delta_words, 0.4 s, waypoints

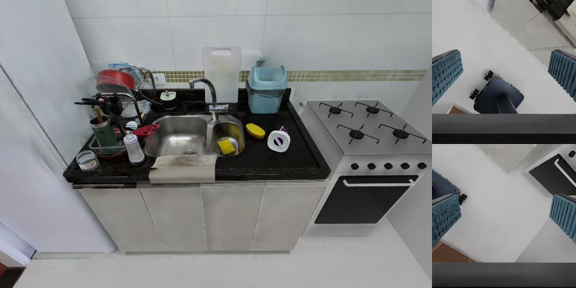R 499 295 242, -1 96 30, 77 -18 61, 84. L -495 296 250, 0 95 31, 76 -20 62, 84. Base. Head 0 39. Camera 721, -1 63 77, 100 1 0

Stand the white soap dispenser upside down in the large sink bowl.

R right 0 tipaway 0 L right 0 B517489521
